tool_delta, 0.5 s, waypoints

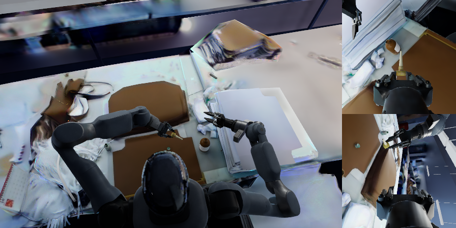R 179 995 665, -82 22 53, -15 -97 18, 48. L -17 1084 586, 54 84 9, -48 39 -79, 29. Camera 1284, -2 83 56, 100 3 0

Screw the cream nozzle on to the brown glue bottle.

R564507479517519439499 L566406495527514472471
